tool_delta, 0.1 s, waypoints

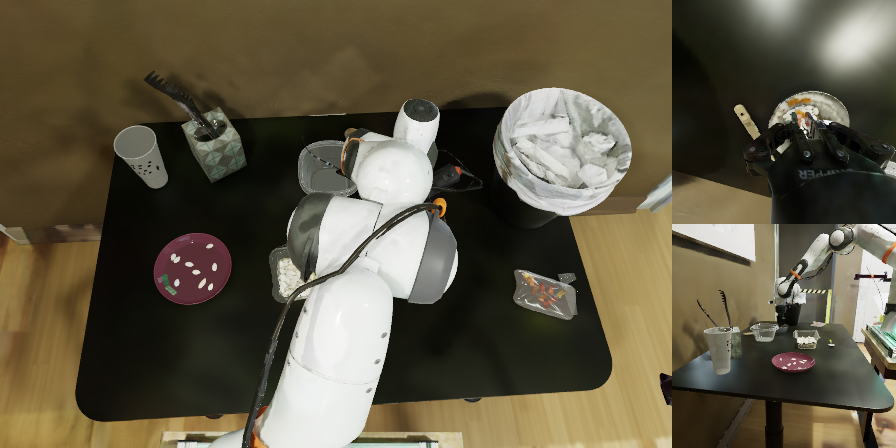R 166 1100 631, 0 100 0, -85 0 -53, 21. Camera 1137, 0 89 45, 100 0 0

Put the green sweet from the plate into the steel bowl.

R499500419500501500499
